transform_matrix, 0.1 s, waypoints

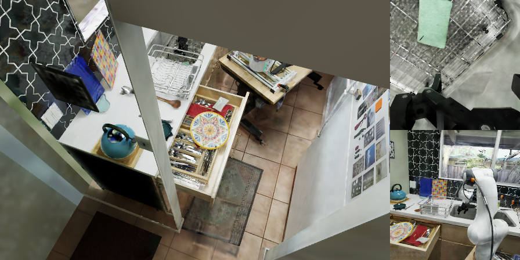R 436 -414 220, 21 3 -98, 34 93 10, 88. Camera 1392 833 1693, -34 -39 -86, -75 66 -1
matrix: -0.916 0.341 0.212 0.436 0.354 0.935 0.028 -0.414 -0.189 0.101 -0.977 0.220; gripper: 0.088

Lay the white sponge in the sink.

matrix: -0.931 0.324 0.167 0.408 0.338 0.938 0.069 -0.356 -0.135 0.121 -0.983 0.252
